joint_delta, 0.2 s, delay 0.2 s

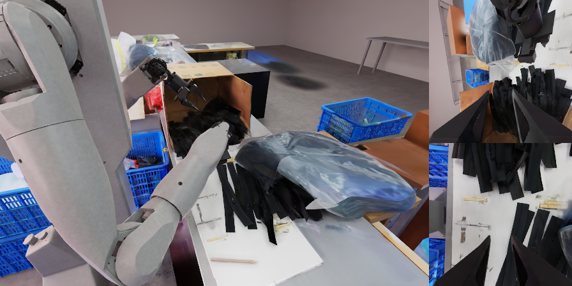R joints -12 -27 39 108 40 -41 82, 418 -18 57, -2 38 -93, 100 3 -1, 38. L joints -5 28 -19 -144 -71 31 80, 411 102 284, 68 -27 -69, -71 2 -70, 43. Camera 174 -689 628, 30 79 -54, 94 -35 0

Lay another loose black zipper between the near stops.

R484548546482520494496501 L500500500500500500500501
